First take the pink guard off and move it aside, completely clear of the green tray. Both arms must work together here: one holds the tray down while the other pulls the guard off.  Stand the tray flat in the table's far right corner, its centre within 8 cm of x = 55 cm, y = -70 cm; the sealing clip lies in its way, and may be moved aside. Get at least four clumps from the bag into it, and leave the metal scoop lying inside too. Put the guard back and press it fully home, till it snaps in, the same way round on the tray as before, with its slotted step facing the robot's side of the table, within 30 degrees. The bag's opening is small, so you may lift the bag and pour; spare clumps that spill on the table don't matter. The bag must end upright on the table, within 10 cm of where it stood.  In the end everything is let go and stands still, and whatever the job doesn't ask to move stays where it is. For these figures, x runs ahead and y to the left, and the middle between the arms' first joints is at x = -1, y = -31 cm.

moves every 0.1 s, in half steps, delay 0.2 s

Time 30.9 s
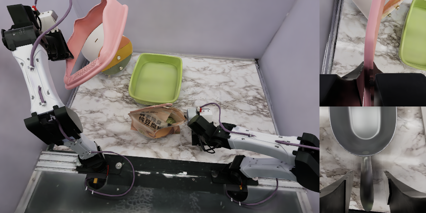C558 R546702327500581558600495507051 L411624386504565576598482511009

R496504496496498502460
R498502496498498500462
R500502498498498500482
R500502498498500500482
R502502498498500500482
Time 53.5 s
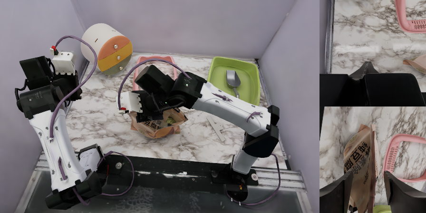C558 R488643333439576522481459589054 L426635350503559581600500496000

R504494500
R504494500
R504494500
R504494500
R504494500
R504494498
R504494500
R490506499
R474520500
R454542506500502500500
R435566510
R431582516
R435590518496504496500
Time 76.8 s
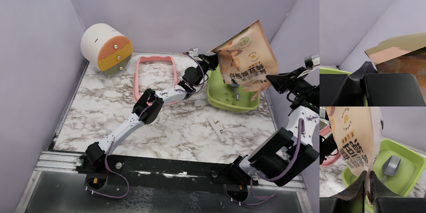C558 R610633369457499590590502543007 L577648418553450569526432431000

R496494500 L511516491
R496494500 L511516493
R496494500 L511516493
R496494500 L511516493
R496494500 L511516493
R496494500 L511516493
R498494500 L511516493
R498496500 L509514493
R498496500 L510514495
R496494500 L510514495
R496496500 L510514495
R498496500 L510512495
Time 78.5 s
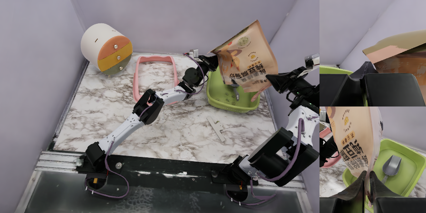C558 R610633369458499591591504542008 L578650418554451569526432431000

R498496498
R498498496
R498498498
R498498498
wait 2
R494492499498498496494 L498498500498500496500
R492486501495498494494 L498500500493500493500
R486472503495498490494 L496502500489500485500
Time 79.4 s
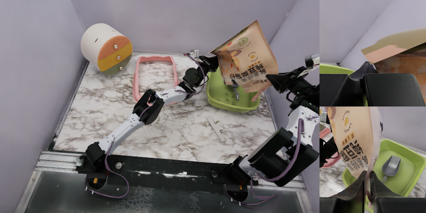C558 R610633369458499591591503542008 L578651418555452568526432431000

R478462506493500489494 L490504503484500477500
R473460509491500489494 L486506505481498472500
R473464509489502491494 L483506508479496468500
R475468510489502491494 L475504512479494464500
R477468510491504491494 L470502519476492462500
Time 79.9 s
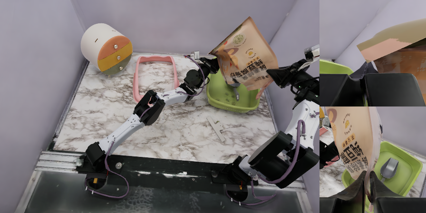C558 R606625371456503590590496544008 L580652415555453569519427435000

R479466512493506491494 L462496524476490460500
R483462516497508490494 L453492530476486460500
R486458517501508490494 L445490535476484460500
R484456518503508494494 L443492535476482462500
R483462516506508497493 L434486542476478460500
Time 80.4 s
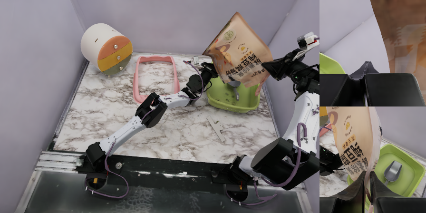C558 R598618373454508588588492547008 L583655410552454572504417444000

R481464516506510501493 L419474556476474458500
R480460518508510501493 L406460567478470458500
R474452518512508501493 L398454571478468458500
R469446517518508502492 L394450576476466460500
R485446511516508503492 L397440584481464468500
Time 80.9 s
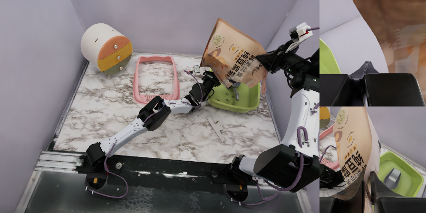C558 R590614376453507588587488548009 L584661403550457575489411456000

R500450504516510503492 L398428594488462475500
R518458500512512503492 L399424602492462481500
R522464500510512503492 L399428606495460484500
R522466502510512503492 L399430606495460484500
R522468502510512503492 L401432607495460486500
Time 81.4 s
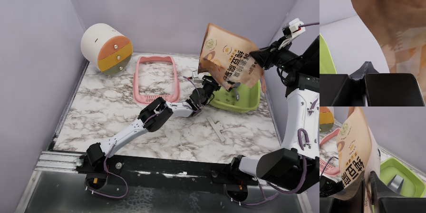C558 R585611377451504587586486549010 L584662400549459577482409463000

R520470500510512503492 L407434599495462486500
R503468506512510501492 L407448587488466481500
R481472510518506502492 L411470564482470476500
R463482515518504504492 L421498539473478470500
R449488519522500504492 L431520516471484468500
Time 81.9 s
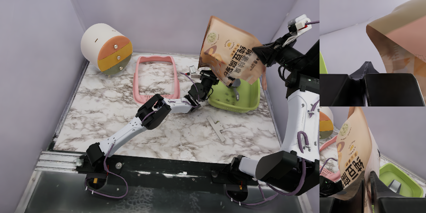C558 R584604377452495588587484546009 L575652408538458582479409463000

R446488521525500506492 L445530495471490466500
R444482521525498506492 L460534478473492472500
R445476519524500504492 L471532468476494476500
R461476516520502502492 L483524465482494480500
R469480513516504499492 L489518467485494485500
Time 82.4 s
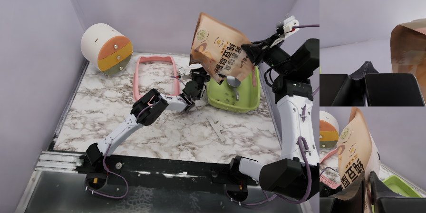C558 R572604379448486584585482550010 L564655410527466590470408474000

R479486514510508497492 L490514473489492487500
R481490516508510497492 L488514477489492493500
R483492516508510495492 L490510479491492493500
R489492517506510495492 L494510476493494495500
R491492517506510495492 L500508474494494497500
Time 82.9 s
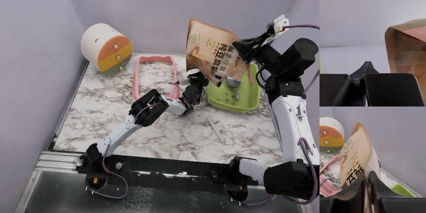C558 R565602379445483582583480552010 L561657407522472594467408480000

R491492517504510496492 L503510470494496497500
R489490517504510496492 L505508467494496497500
R491488517504510496492 L505504471496496496500
R497488516504510496492 L508498475
R504488518504510498492 L508496479
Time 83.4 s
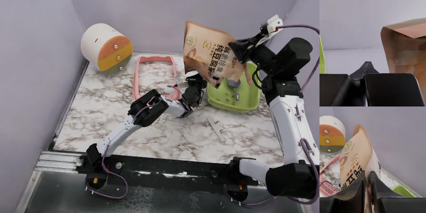C558 R562603380445484582583479552010 L559660405519475595468407482000

R506488518504510498492 L508494481
R506488518506508497492 L508494481
R506488518506508497492 L508494481
R506490518506508497492 L509494483
R505492516504506498492 L507496487
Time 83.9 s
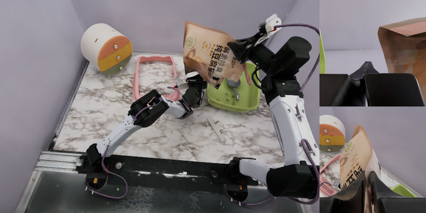C558 R562602380446485582583479551009 L559659405518476595468407482000

R503496512 L505496491
R503500508 L504496496
R502502504
hold
hold
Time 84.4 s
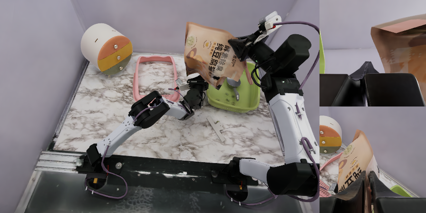C558 R562601381447484583584478549008 L560659403518476596467407483000

R490504505 L497502494498500500500
R480506506498498496493 L493506489496496502500
R465512507495498492493 L488516477490492505500
R455514508491498489494 L483522469486490505500
R450518507487498487494 L484524461485488507500
R456526506482500484493 L479526468483486510500
R465536507478502482493 L470530483479482514500
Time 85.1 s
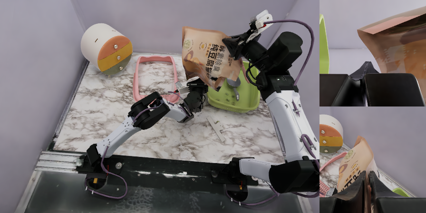C558 R553601383443487581581474552008 L560662396517481597470406487000

R469542511476504480493 L469534489478482518500
R471546513474506476493 L473536486478484520500
R473550512472508474493 L478538482478486522500
R473556510469506473493 L484542477480488524500
R476558506469506471493 L484544477480490524500
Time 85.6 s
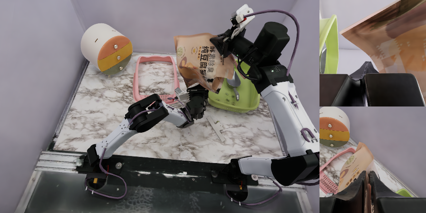C558 R545602385442498581578471555009 L558664390512491599476403494000

R476562502469504471493 L482546478482492524500
R476560498469502471493 L480548480484492524500
R476560496471500470493 L478548480486492523500
R477558494471500470493 L478550482488492521500
R479558490473498470493 L476554482490492521500
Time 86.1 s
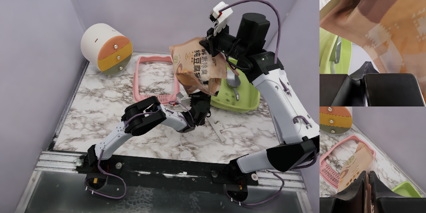C558 R536608387443517581575469559009 L561668381516501599486401503000

R481554488475498470493 L473556486490490523500
R483552487475496472493 L475554488492490521500
R483548487477496472493 L475550488492490521500
R483544489480496474493 L475546492494490521500
R481540490480496474493 L475546494494492523500
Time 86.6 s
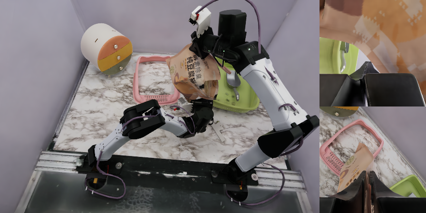C558 R528617388446537576569467565009 L562672372520505598492401507000

R481536492482496474493 L476540498496492520500
R483532493482496476493 L480536500496492520500
R491528493482496476493 L486534501498492520500
R497524490484496477493 L492532501498492520500
R507516487488496483493 L493532489498492520500
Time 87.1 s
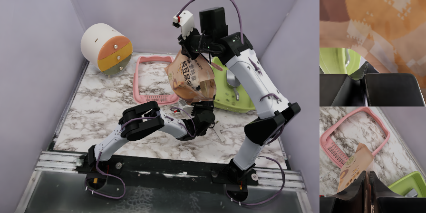C558 R521622389451551571564466569009 L563672369521507598495400508000

R513508483493496489493 L494532476498492520500
R518498482497496492493 L489530465498492518500
R519490486499496494493 L482526461499490516500
R515486491504494496494 L473538470498486518500
R521482492505494493494 L465568485496484526500
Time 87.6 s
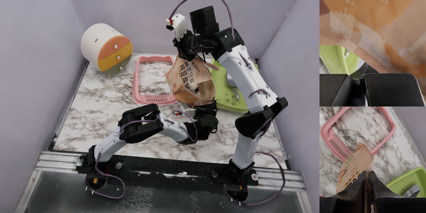C558 R520626388453557567563468571008 L566666361525505597493401507000

R522482494507496493494 L461594493495484533500
R522480496507496493494 L460606498495484539500
R518478496508496495494 L460612498496486541500
R514476497508498497494 L464612497496486541500
R510478499508500501494 L465610495496488541500
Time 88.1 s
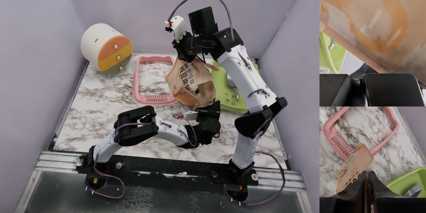C558 R521626387453559565560467573008 L564660355523503597487401506000

R504482500506500503494 L467608495495488539500
R502482500504500504494 L468610499496488541500
R502484498504500504494 L470610505496488541500
R500488498 L471612511496488543500
R498490498 L471616513496490545500
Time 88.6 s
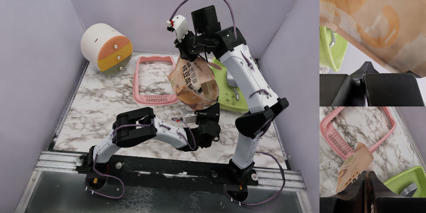C558 R523625387453559566559466573008 L563659353523503597485401507000

R498492500 L473616512496490545500
R496498504 L473616512496490545500
R497504506 L477606512496490543500
R497506506 L483592510497492536500
R497506506 L489580509497496530500
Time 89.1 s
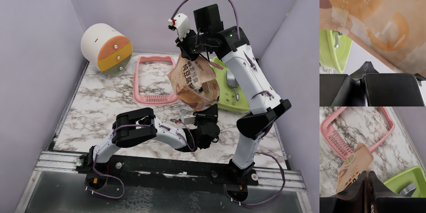C558 R523623386453557567560465572008 L561664353520505598490401507000

R497506506 L494564505496498524500
R496506504 L496538502497500516500
R496508504 L500508502
R498508502 L502494502
R498508504 L502490502
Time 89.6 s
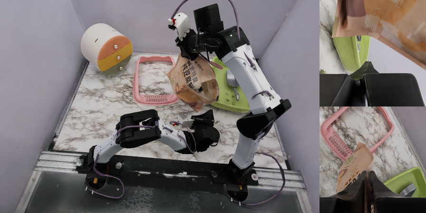C558 R523623387452556567560465572008 L560675353518509598505400508000

R498508504 L502490502
R498508502 L502490502
R498508502 L502490502
R498508502 L502490502
R498508502 L502490502
R498508502 L502490502
R498508502 L504490500
R498508504 L504490500
R498508502 L504490500
R498508502 L496486476
R500506502 L486480453500502502500
R500504502 L444462441498508518500
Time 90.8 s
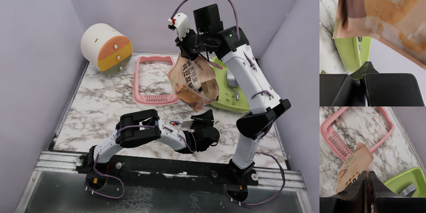C558 R523623387452557567560465572008 L560675354518509598505400509000

L404442432495512535500
L365430450494514547500
L351432471493516551500
L340466490489518561500
L335504501489522575500
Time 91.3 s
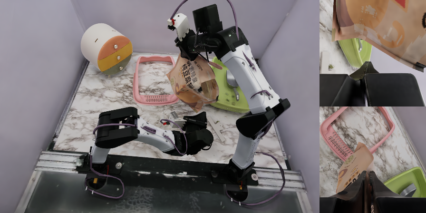C558 R523623387452557567560465572008 L544661346522514597516402510000

R487502485500492500494 L335520515485522580500
R473506470498484500494 L332522525485522580500
R449524446494472501494 L334518527483522578500
R429538420492460499494 L336522525481524578500
R415542399492452501494 L337526521481524578500
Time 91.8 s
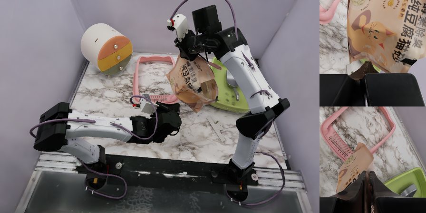C558 R519628386450559563556466576008 L509651351524528593546413514000

R415532385492450503494 L339532517479528578500
R421516385496450504494 L342532508479530578500
R428508390498452504494 L347524500479532576500
R430502394502452500494 L363512490478534572500
R430502394502452496494 L374500485480536566500
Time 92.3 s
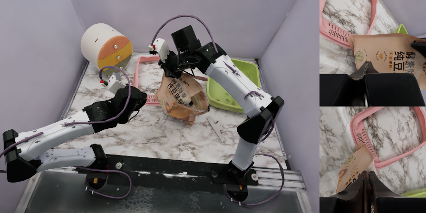C558 R504641372438566543534473590008 L479649359516541590571432519000

R430506390499452492494 L386498482482536562500
R430516390497452488494 L394500480481536558500
R434526395495456484494 L405498476483536554500
R437536403492458481494 L412492480484536550500
R448540412496464478494 L416486480488536545500
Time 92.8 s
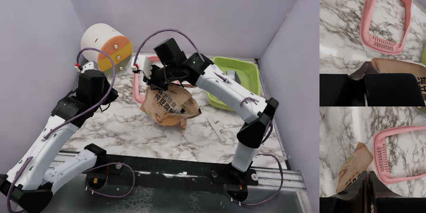C558 R488643356430566527509470595008 L450647359505553584590461520000

R458540417500468476494 L420482483490536543500
R471538424508472477494 L422478485491536539500
R478534432514476477494 L425476489491536537500
R485536443518482478494 L433480492493534533500
R488544457520486476494 L443480493497532528500
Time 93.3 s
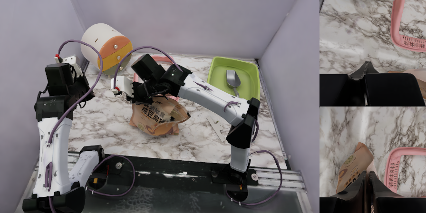C558 R475650343430570514488469594008 L428642356495557582597485517000

R495550470520492476494 L465484495498532522500
R502556480518496474494 L478486496499528516500
R515550489514498477494 L498488502501524510500
R524542496510500477494 L508492503503520506500
R526538502508500479494 L513496507502516502500
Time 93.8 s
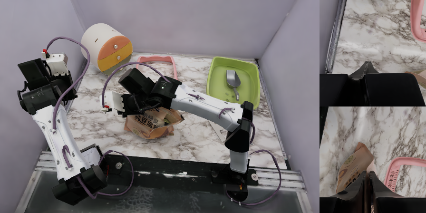C558 R469652336431570516481461590008 L416640354493559580599498510000

R526538504506500479494 L513496507502512500500
R526538502506498479494 L511496507502510500500
R528536501506498479494 L509496505502508498500
R526536502504498480494 L509496505502508498500
R526530500502500482494 L507498505
